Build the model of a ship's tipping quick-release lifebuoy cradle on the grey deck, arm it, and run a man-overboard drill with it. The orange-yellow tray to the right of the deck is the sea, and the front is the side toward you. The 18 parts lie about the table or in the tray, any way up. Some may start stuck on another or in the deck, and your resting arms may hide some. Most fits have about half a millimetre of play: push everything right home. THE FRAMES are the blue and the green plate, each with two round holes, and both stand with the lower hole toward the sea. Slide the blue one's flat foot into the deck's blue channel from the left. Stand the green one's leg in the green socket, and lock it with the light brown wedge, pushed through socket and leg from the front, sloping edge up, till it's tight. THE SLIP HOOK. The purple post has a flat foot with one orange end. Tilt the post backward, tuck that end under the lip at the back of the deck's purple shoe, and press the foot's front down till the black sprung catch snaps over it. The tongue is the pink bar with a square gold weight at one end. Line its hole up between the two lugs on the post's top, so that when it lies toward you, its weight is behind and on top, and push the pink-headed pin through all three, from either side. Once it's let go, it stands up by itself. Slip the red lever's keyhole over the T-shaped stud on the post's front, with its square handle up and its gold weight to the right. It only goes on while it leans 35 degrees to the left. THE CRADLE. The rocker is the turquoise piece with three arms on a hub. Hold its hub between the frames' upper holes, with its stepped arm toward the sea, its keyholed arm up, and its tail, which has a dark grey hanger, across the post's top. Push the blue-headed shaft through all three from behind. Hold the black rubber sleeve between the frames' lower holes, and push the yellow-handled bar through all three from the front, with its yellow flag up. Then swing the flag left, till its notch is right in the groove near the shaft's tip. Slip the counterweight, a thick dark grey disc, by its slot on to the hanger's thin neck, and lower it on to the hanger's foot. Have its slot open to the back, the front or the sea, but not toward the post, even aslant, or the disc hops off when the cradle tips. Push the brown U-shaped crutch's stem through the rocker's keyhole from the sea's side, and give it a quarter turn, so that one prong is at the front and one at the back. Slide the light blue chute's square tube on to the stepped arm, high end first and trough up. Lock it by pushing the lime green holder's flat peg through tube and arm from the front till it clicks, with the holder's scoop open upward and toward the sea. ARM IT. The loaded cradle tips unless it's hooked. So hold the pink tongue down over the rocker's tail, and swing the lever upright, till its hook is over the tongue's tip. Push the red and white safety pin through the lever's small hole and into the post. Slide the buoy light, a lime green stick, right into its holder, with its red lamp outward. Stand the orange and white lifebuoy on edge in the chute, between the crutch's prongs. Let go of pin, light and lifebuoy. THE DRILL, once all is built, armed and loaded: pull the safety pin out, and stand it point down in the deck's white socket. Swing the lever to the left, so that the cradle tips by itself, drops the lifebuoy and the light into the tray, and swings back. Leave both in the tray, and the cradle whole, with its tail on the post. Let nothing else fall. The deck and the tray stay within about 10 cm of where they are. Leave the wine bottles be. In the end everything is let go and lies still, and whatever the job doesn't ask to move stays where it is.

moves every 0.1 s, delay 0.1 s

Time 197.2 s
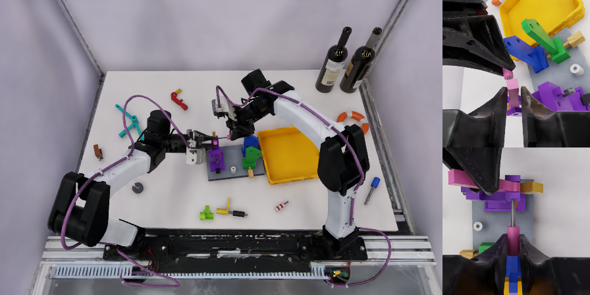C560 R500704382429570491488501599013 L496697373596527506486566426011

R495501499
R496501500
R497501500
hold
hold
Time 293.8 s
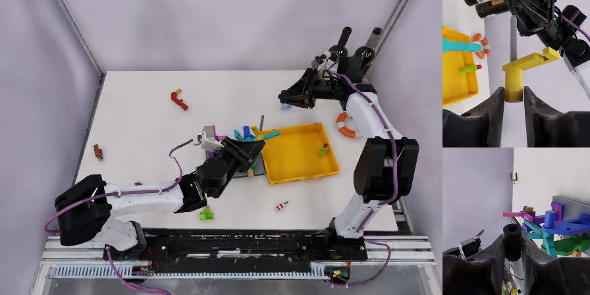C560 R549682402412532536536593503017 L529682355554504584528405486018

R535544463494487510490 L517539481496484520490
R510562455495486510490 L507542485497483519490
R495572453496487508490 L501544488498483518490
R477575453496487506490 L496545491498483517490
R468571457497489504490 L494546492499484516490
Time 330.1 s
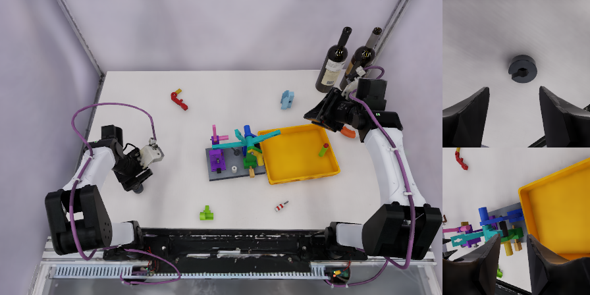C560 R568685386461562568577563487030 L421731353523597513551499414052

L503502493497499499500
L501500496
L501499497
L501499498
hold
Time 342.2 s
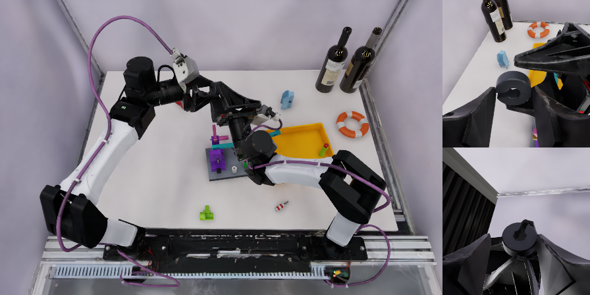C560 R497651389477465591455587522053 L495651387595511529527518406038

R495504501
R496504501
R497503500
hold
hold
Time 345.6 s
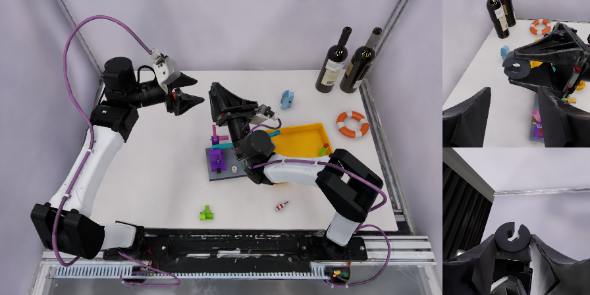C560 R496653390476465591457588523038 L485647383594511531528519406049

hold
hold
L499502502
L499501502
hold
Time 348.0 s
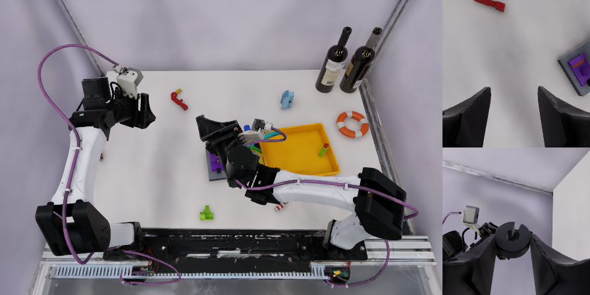C560 R489670370472501596539591510038 L438685388541562567590486458049

R515579484498509434490 L495513492496496501500
R521573482500508434490 L496512492496496501500
R526569481502507434490 L497511493497497501500
R531559482504506435490 L497508494498497501500
R535552483505505437490 L499504497
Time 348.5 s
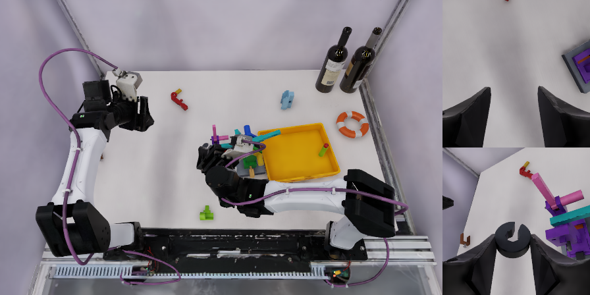C560 R492689361479517596587548510038 L437688386538565566591486461049

R537546486506505439490
R538542487507504440490
R539540490508504441490
R539539493509504441490
R535539502509504448490
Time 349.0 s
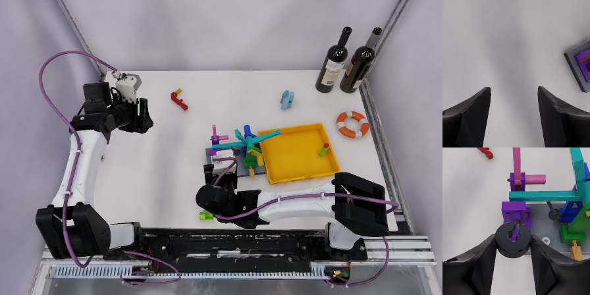C560 R499700355487521597599493515038 L436688385537565566592486463049

R531540510509504454490
R524537520507505469490
R515531527506506483490
R512521531506507492490
R511516530505505495490
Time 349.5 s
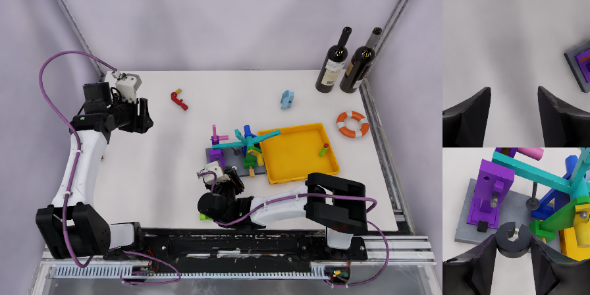C560 R504712360493519598591461514038 L436688385537565567592486463049

R510512524504503495490
R509509521503503495490
R509507521502503495490
R510508522502503494490
R511510518501503494490
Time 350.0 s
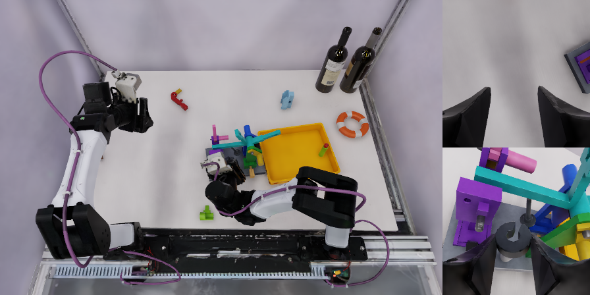C560 R506712368494516598592463512038 L436688386537565567592486463049

R510511512501503493490
R508512506500502493490
R507512503500502493490
R508513503499503493490
R509513503499504492490
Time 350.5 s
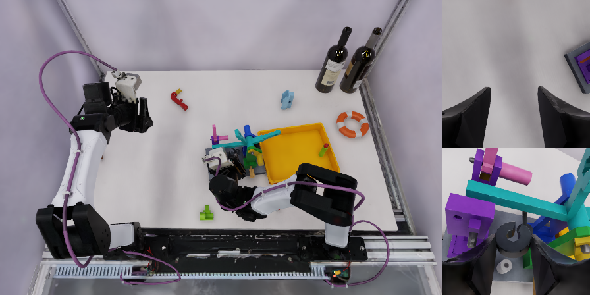C560 R506712371493515599592463513038 L436688386537565567592486463049

R509513503499504492490
R509512502500504493490
R508507502500503495490
R506501501501503497490
R504498501
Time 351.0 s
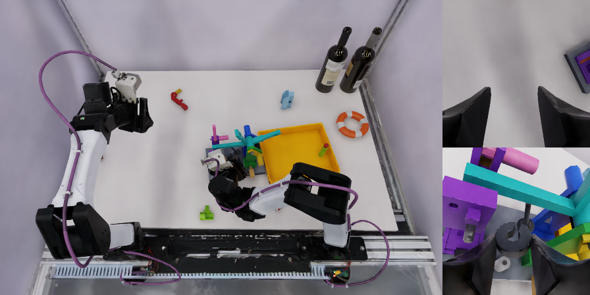C560 R507715371495517599590457512038 L436688386537565567592486463049

R503498500
R501498500
hold
hold
hold
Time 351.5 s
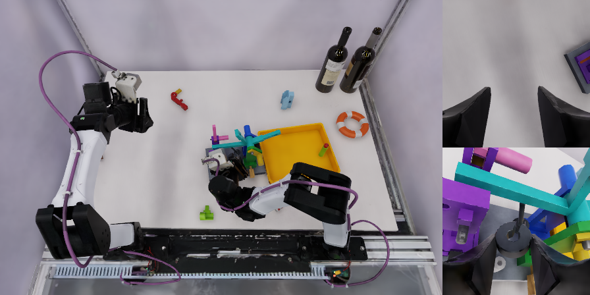C560 R508715371497516599590457509038 L436688386537565567592486463049

hold
R499499501
R500499503
R500499504500500500490
R500498506
R499499504
R498499503
R496499501
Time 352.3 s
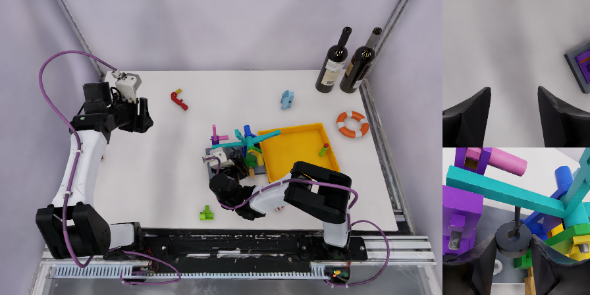C560 R509715373499515599589456508038 L436688386537565567592486463049

R496499501
R496499501
R496499501
R496499501
R496499501
R496499501
R497499501
R497499501
hold
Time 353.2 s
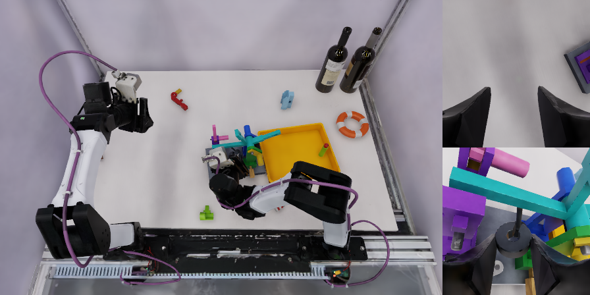C560 R509715373497516599590456509038 L436688386537565567592486463049

hold
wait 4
R501500501
R501501503501500500490
R502501505
R502501506502499500490
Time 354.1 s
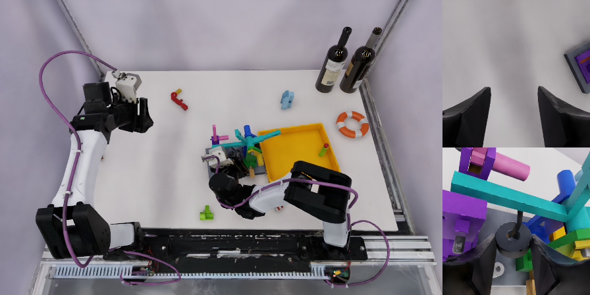C560 R508714374498515599590456509038 L436688386537565567592486463049

R502500507503499501490
R502500505503499501490
R502501503
R503502500
R503502499
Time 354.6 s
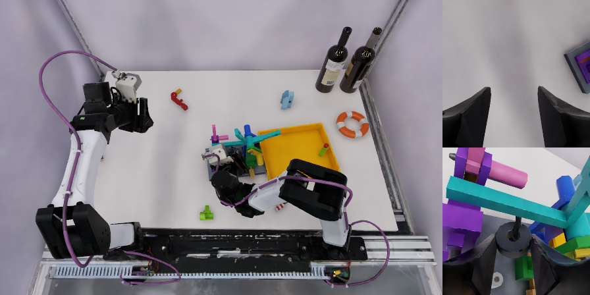C560 R508714376498513599590457508038 L436688386537565567592486463049

R503502499
R503502499
R503502499
R503502499
R502502499
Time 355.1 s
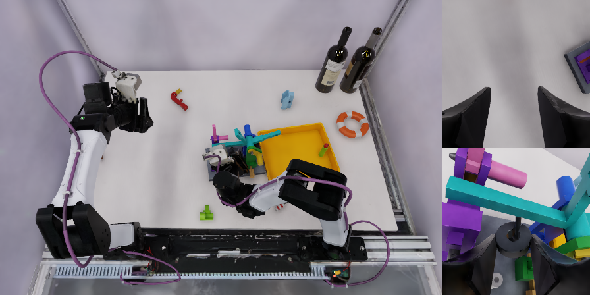C560 R508714376496512599590457508038 L436688386537565567592486463049

R502501499
R502501499
R502501499
hold
R501500501
R501500503501500500490
R502499507502500500490
R503499510503500500490
R502499511504500500490
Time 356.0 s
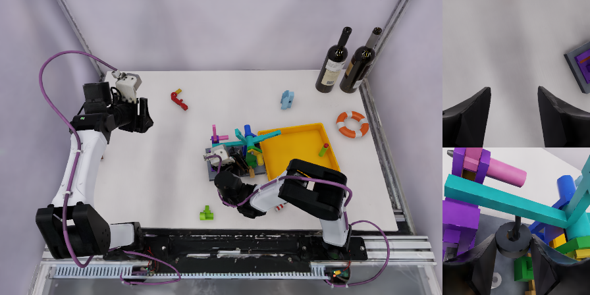C560 R509714376495511599590457509038 L436688386537565567592486463049

R503499510504501500490
R502499507
R501498504
R499497502
R498497502
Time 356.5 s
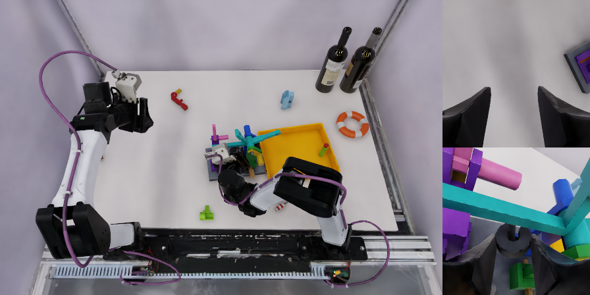C560 R510715379496509600589455507038 L436688386537565567592486463049

R497498502
R498498502
R498499501
R498499501
R498499501
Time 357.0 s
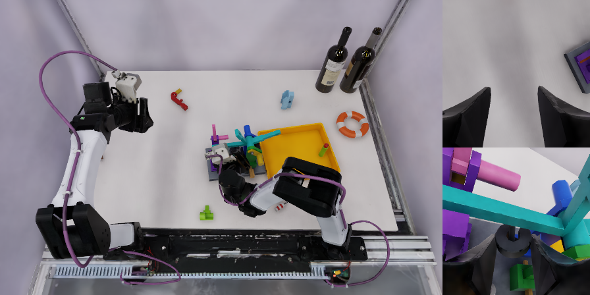C560 R510714379496508600590456507038 L436688386537565567592486463049

R498498501
R498499501
R498499501
R498499501
R498499501
R498499501
R499500500
R500501499502499501490
R499501499502498501490
R500501499503497501490
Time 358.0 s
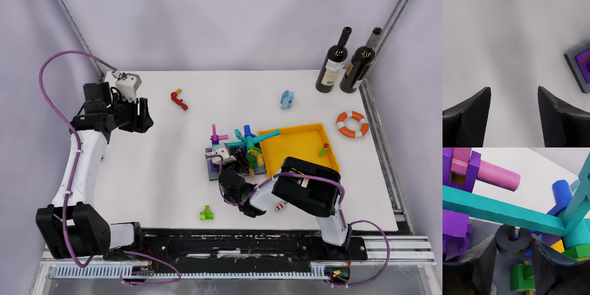C560 R510714379497507600590457506038 L436688386537565567592486463049

R501501499502498500490
R501501498
R501502498
R501502498
R501502498
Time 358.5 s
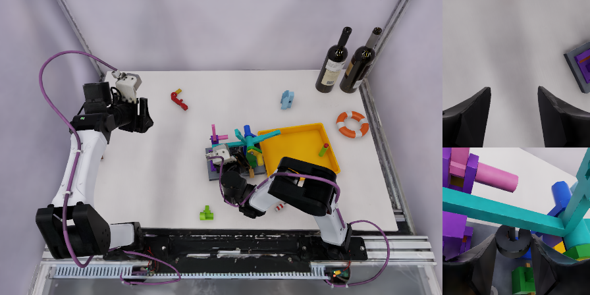C560 R510714379496505600591459506038 L436688386537565567592486463049

R501503497
R502503498
R502503498
R502502498
hold
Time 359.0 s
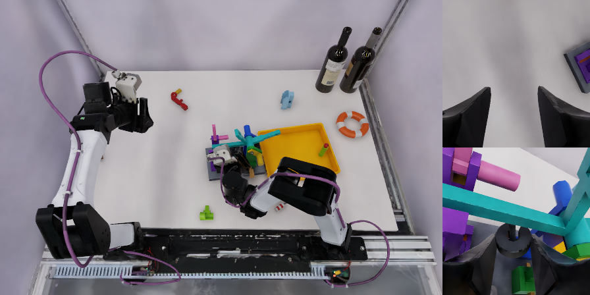C560 R510715379494505600591458507038 L436688386537565567592486463049

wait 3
R500501500
hold
R501504500
R502507500
R503507500
R503508500500500499490
R501504500
hold
hold
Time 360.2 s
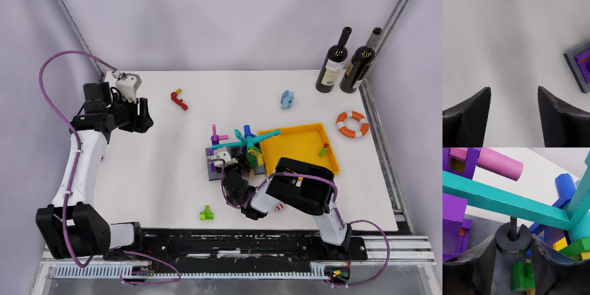C560 R511717379494506600590456508038 L436688386537565567592486463049

hold
R500501501500500501514
R500501500500500501505
R500501500500500500505
R502501501
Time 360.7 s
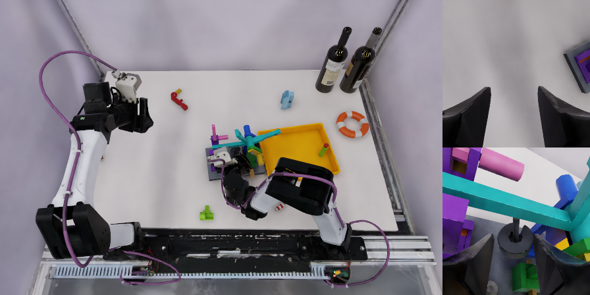C560 R510716379493505600590457508044 L436688386537565567592486463049

R502502501
R502502500
R502502500
R502502500
R502501500
hold
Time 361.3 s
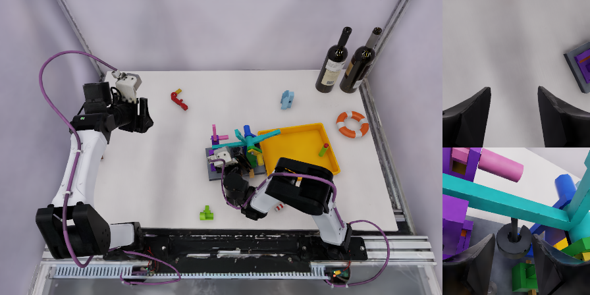C560 R510716379494505600590458508043 L436688386537565567592486463049

hold
hold
R498499493 L489506502501497500482
R496496485500499500500 L478513505502493501482
R495494479 L460525506504486502486
R497491475 L445530509507481503500
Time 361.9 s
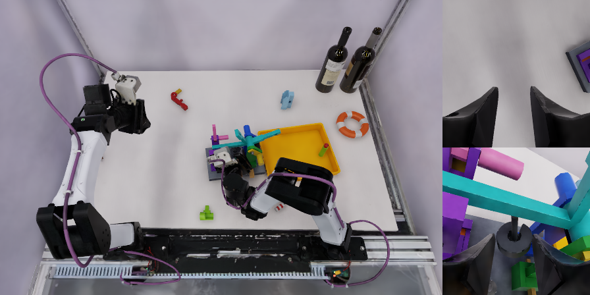C560 R511717377495506600589456507043 L433693385535566567593485467032

R495486474 L431534507511475505500
R495481475501500504500 L421533505514472507500
R494475475501501505500 L418531498516470509500
R493472474501501505500 L417527493517469511500
R491465477501500505500 L421524486517469512500
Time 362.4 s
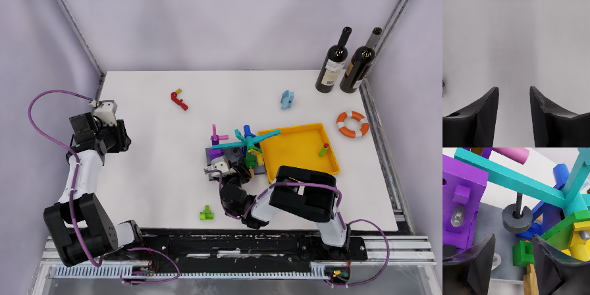C560 R509714368494506600588454508043 L408715379510565575599488497031

R489459482501500505500 L424522481517470513500
R488452488500500505500 L433518482516472513500
R486447492500501505500 L440515485515475513500
R487445494500500504500 L456508501513483512500
R490446495 L466505512510489510500
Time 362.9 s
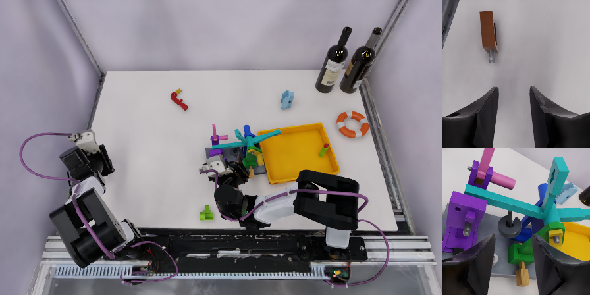C560 R506699364495505600590456506043 L389731367481558579596495527031

R496445497 L477495518508494508500
R500440499 L483488517508496507500
R511434508498501500500 L487484513507497506500
R521430517497502499500 L489485510506497506500
R538442531494503496500 L490488508504497505500
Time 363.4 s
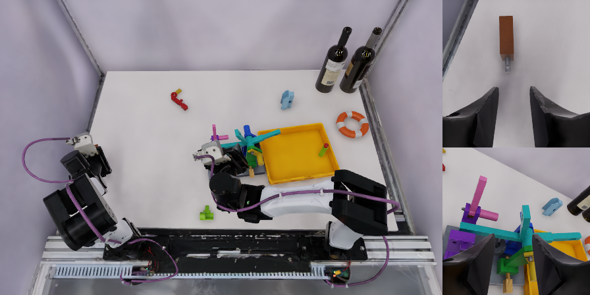C560 R507678366497505600589455505043 L386732370477554581596497529031

R551456542492504492500 L491489507504497504500
R561479546488504490500 L491490506503497504500
R563493545485503490500 L491490506503497504500
R564504538482502492500 L492491505503498503500
R565509533481502496500 L494493505502498502500
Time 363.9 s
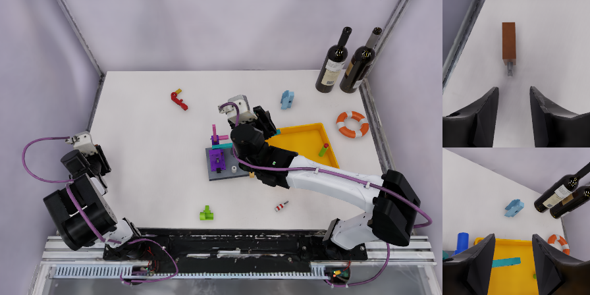C560 R531669384512515598584446498043 L385732371475553581595498530031

R566511523480503500500 L495494504
R567512517480504503500 L496495503
R568513506480505507500 L498496503
R568513499480506509500 L499497502
R565512489481507512500
